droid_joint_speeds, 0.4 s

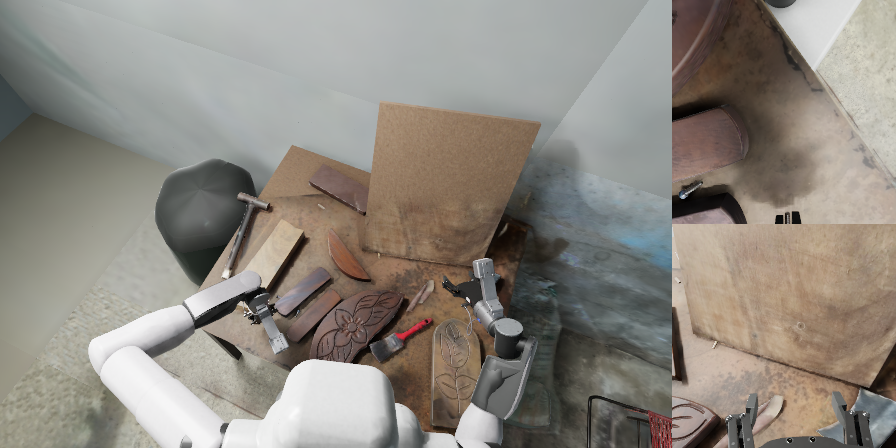R joints -6 15 25 -115 -12 52 50, 468 -325 192, 79 21 -58, 26 -97 0, 70. L joints -65 56 97 -98 22 -9 -65, 350 242 29, -1 0 -100, -57 82 0, 7. Camera 18 25 1260, 49 1 -87, 7 -100 2

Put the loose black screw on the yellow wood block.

[0.00, 0.00, 0.00, 0.00, 0.00, 0.00, 0.00, 0.00, -0.16, 0.10, 0.03, -0.17, -0.11, 0.02, -0.10, 1.00]
